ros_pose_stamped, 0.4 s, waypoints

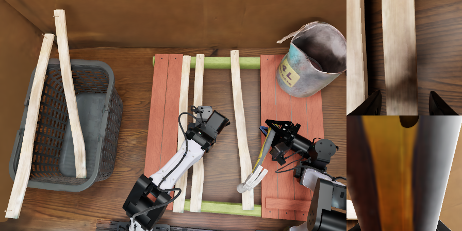R 380 -177 170, 53 85 0, 43 -26 87, 36. L 385 49 74, 41 14 -90, -2 -99 -16, 44. Camera 156 7 1128, 26 13 -96, 4 -99 -13
right_pose: {position: {x: 0.3797, y: -0.1770, z: 0.1698}, orientation: {x: 0.365, y: 0.607, z: 0.706, w: 0.012}}
right_gripper: {position: 0.0360}
left_pose: {position: {x: 0.3845, y: 0.0493, z: 0.0740}, orientation: {x: -0.975, y: 0.029, z: -0.206, w: 0.077}}
left_gripper: {position: 0.0441}

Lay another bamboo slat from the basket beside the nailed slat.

right_pose: {position: {x: 0.3798, y: -0.1770, z: 0.1705}, orientation: {x: 0.366, y: 0.606, z: 0.706, w: 0.012}}
right_gripper: {position: 0.0000}
left_pose: {position: {x: 0.3926, y: 0.0409, z: 0.0803}, orientation: {x: -0.957, y: 0.044, z: -0.220, w: 0.185}}
left_gripper: {position: 0.0779}
